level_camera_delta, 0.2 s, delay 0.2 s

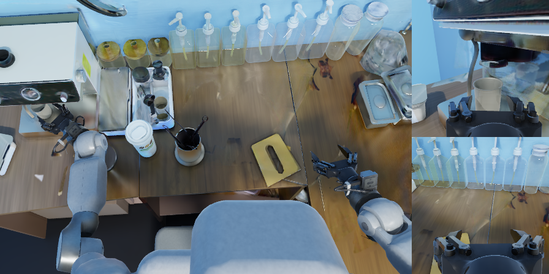R 354 1092 388, -20 58 79, 97 1 24, 89. L -601 1214 586, -76 28 58, 61 -1 79, 66. Camera 1312, -1 93 37, 100 1 0

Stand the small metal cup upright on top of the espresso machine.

L479508512499500500492
